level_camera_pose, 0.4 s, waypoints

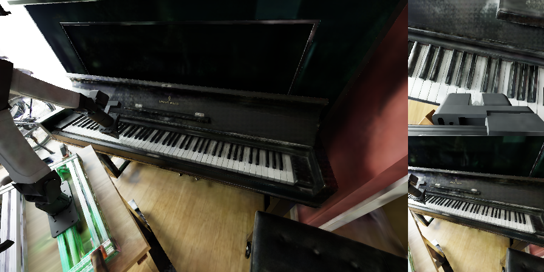R -474 519 548, 4 91 41, 100 0 -10, 0. Camera 537, -3 69 72, 100 4 0
R382630387504591541600500490000

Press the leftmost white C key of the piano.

R358621394492585551599500515000
